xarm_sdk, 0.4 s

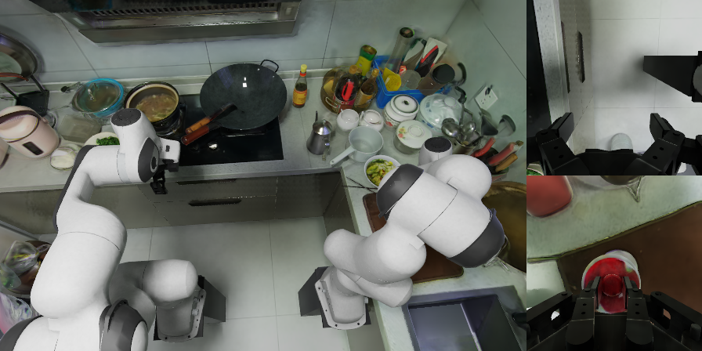R 280 -658 156, -10 -33 -94, -96 27 0, 24. L 330 297 311, 1 1 -100, -100 1 -1, 85. Camera -145 -7 1173, 48 -3 -88, -7 -100 -1
right.set_servo_cartesian([279.9, -658.2, 156.3, 179.8, -20.2, -105.5])
right.set_gripper_position(242)
left.set_servo_cartesian([330.3, 296.6, 311.3, -179.6, 0.8, -90.9])
left.set_gripper_position(850)

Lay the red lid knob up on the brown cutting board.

right.set_servo_cartesian([172.9, -674.8, 134.4, 179.8, -20.2, -122.5])
right.set_gripper_position(0)
